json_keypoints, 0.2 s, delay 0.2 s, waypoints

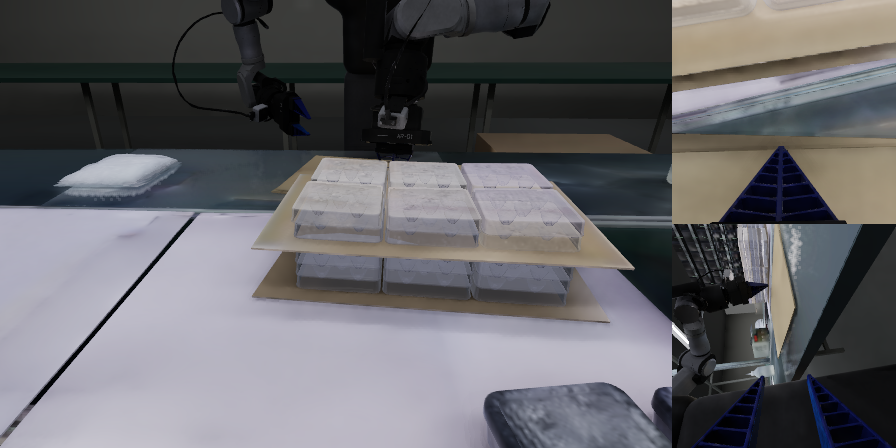R -22 -210 51, 82 55 -18, -15 -10 -98, 45. L 407 -5 30, 31 -6 -95, -20 -98 0, 1. Camera 1139 -62 298, -90 -5 -42, -6 100 -1
{"right": {"points": [-120.5, -275.4, 72.7, -17.5, -206.6, 82.6, -27.5, -212.8, 19.1]}, "left": {"points": [370.5, 2.2, 144.0, 405.2, -15.5, 30.0, 409.4, 4.7, 30.1]}}

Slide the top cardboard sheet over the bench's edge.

{"right": {"points": [-121.3, -272.9, 72.8, -17.6, -205.3, 82.5, -27.5, -211.6, 19.3]}, "left": {"points": [368.4, 3.0, 136.2, 404.8, -15.1, 22.8, 409.1, 5.2, 22.8]}}
